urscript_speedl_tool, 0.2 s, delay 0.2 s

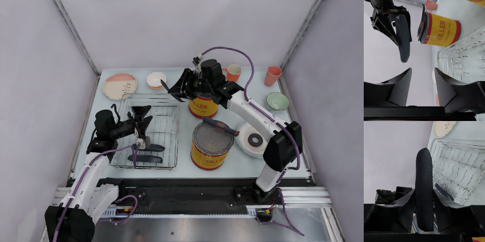R -47 646 529, -81 38 44, 52 82 24, 38. L -148 689 454, 87 16 47, -1 96 -29, 51. Camera 953, -2 86 52, 100 2 0

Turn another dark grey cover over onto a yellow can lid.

speedl(in_tool([0.024, 0.051, 0.000, -0.54, 0.17, -0.44]), a=5) # right
rq_move(184) # right
speedl(in_tool([-0.021, 0.087, -0.010, -0.44, -0.18, -0.43]), a=5) # left
rq_move(104) # left
